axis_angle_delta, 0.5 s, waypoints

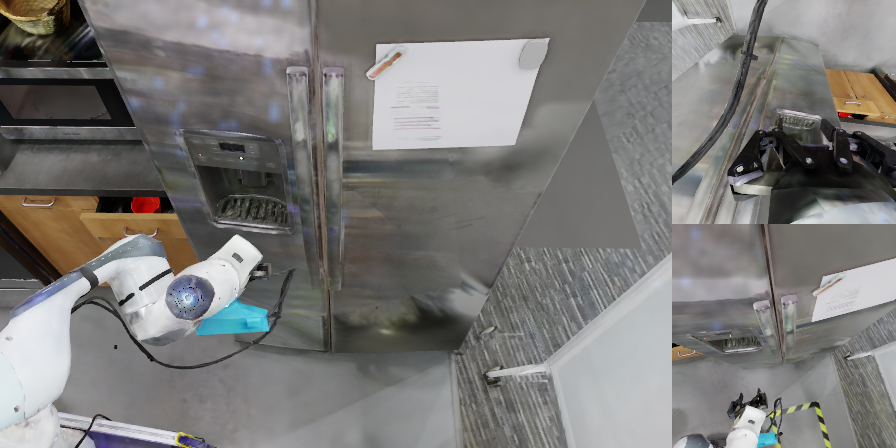R 368 389 292, 1 56 -83, -98 -14 -10, 69. Camera 628 -112 1327, -7 52 -85, 99 13 0

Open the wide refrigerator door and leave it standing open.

position: 6.9 2.6 0.2; rotation: 0.97 0.25 0.00 17.5; gripper: 5.8
